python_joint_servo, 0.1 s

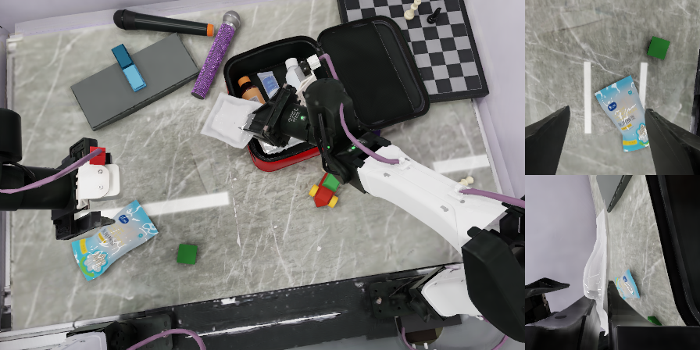R joints 27 101 56 20 -23 74, 378 0 164, 56 73 -40, -16 -38 -91, 8. L joints 0 88 83 -86 38 88, 261 239 212, -1 -61 -79, -100 -3 4, 77. Camera 146 -5 767, 20 -2 -98, -14 -99 -1
right.servo_j([0.475, 1.756, 0.976, 0.345, -0.394, 1.298])
right.gripper.move(0.008)
left.servo_j([-0.001, 1.534, 1.456, -1.503, 0.655, 1.536])
left.gripper.move(0.077)

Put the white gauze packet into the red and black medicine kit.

right.servo_j([0.385, 1.761, 1.075, 0.198, -0.406, 1.192])
right.gripper.move(0.001)
left.servo_j([0.083, 1.448, 1.395, -1.433, 0.601, 1.417])
left.gripper.move(0.078)
